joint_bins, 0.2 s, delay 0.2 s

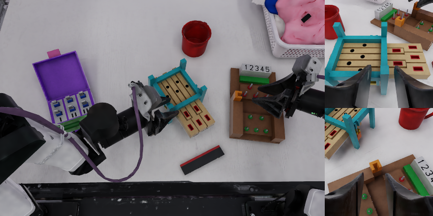R joints -22 78 32 -10 -72 -54, 289 -255 113, 50 83 -25, 85 -52 -1, 33. L joints -48 102 23 75 11 0, 259 -23 103, 52 -85 -8, -85 -52 2, 35. Camera -3 6 699, 40 -1 -92, -1 -100 1

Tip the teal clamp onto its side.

128 128 128 128 128 128 93 129 127 129 124 131 129 0
